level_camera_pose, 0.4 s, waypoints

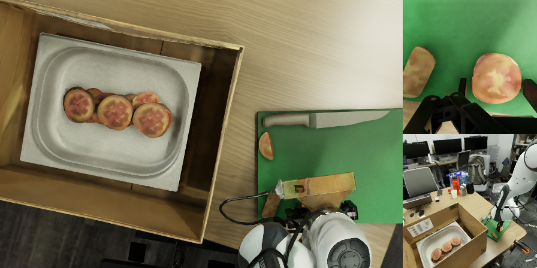R 170 1227 -303, -2 100 2, 99 2 15, 67. Camera 1256, -6 99 -12, 100 6 0
R543807174498600502599502515067

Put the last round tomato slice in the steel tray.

R543808175498600501599502515068
